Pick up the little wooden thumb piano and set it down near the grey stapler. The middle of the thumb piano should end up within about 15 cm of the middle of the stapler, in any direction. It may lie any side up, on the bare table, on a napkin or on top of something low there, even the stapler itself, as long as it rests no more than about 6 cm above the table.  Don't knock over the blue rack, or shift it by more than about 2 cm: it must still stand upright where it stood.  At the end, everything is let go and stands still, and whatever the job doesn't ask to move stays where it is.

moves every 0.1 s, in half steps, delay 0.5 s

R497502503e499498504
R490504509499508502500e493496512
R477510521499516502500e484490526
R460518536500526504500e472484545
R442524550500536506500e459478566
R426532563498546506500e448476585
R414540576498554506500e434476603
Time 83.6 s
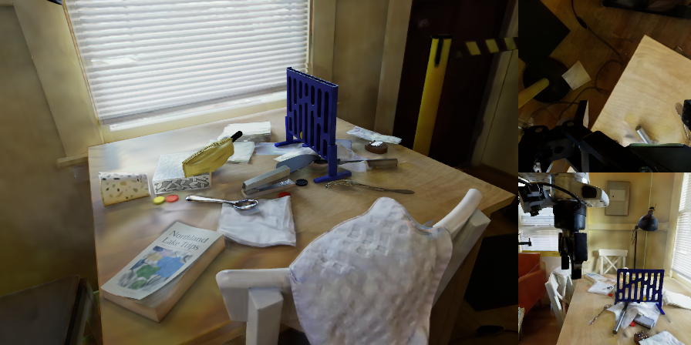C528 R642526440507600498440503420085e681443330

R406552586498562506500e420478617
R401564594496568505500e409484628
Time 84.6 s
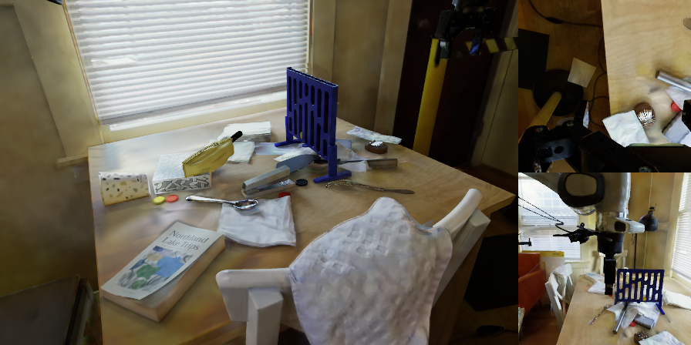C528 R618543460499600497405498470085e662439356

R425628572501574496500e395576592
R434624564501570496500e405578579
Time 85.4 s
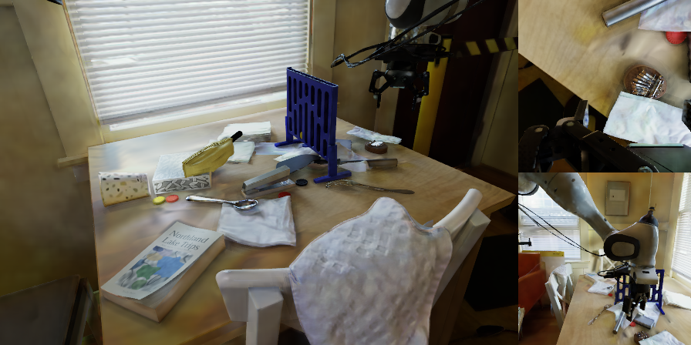C528 R593581479498600498411499546085e633453387

R490506515502510501500
R493498512502508501500
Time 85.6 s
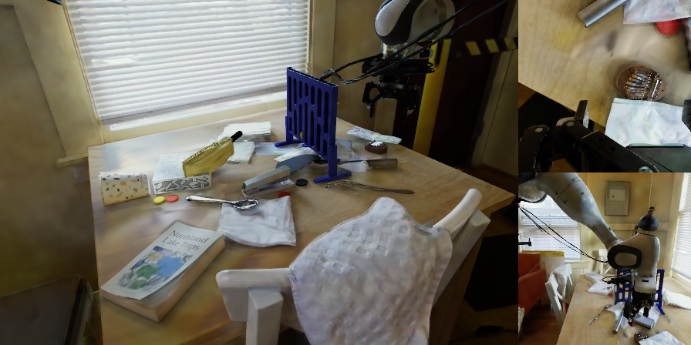C528 R590589482499600499418499558085e628458390

R492496510
R493498508
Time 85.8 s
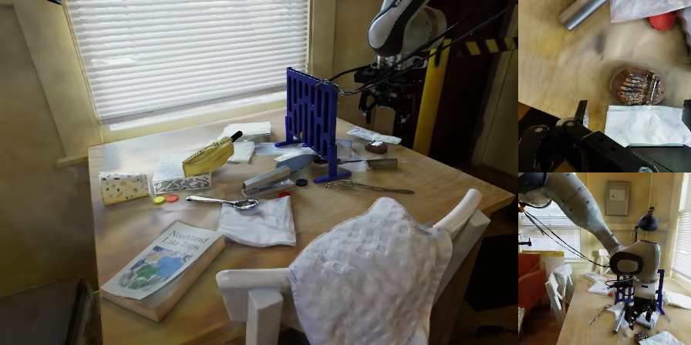C528 R589595483500600500423500564085e624461393

R493498506
R494500504
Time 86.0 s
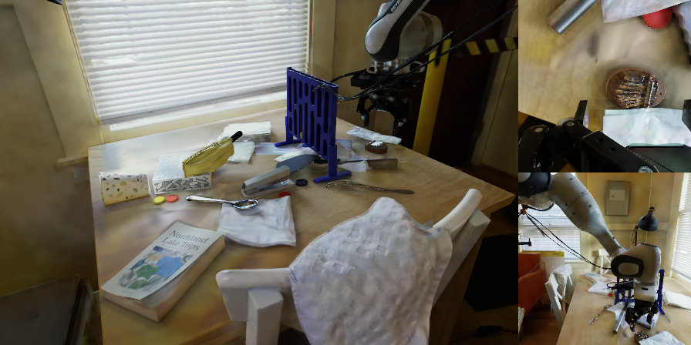C528 R588597484500600500425500567085e623463394

R497502503
hold
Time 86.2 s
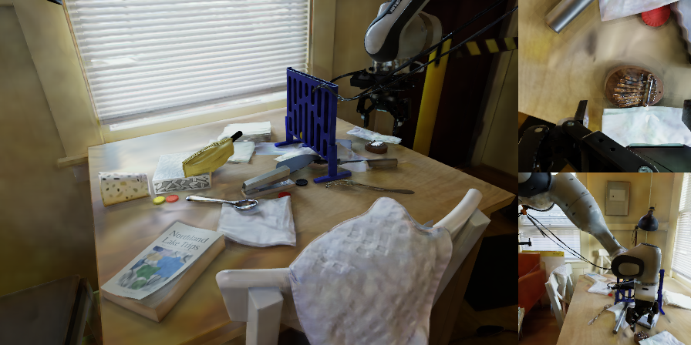C528 R588596485500600501426500567085e623463394

hold
hold
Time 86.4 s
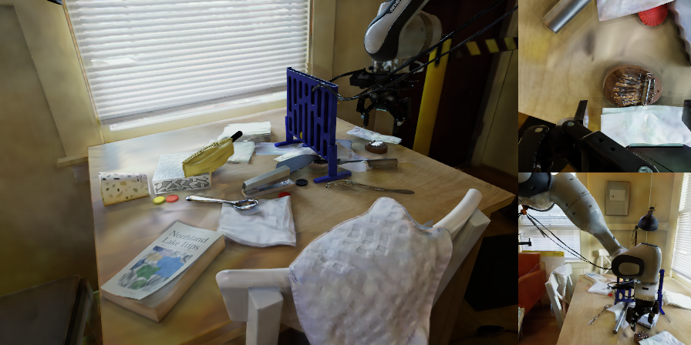C528 R587596485500600501427499568085e623463394

hold
hold
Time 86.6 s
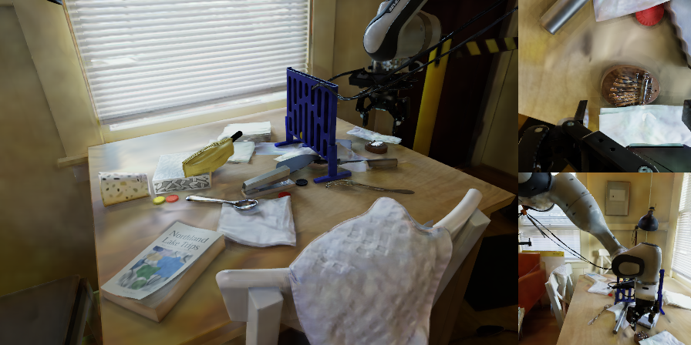C528 R587596485500600501427499569085e622463394

hold
R499522497
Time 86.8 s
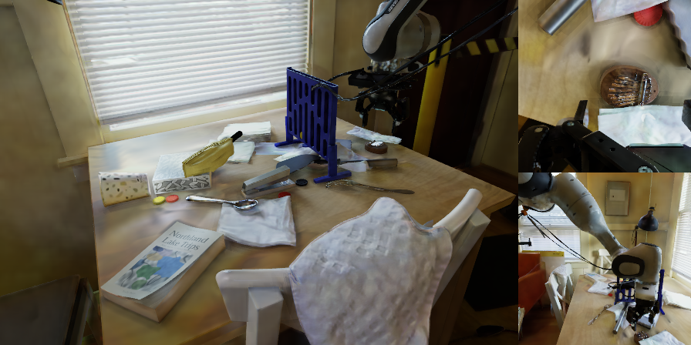C528 R587596486500600501427499569085e622464394

R499542497
R498554499
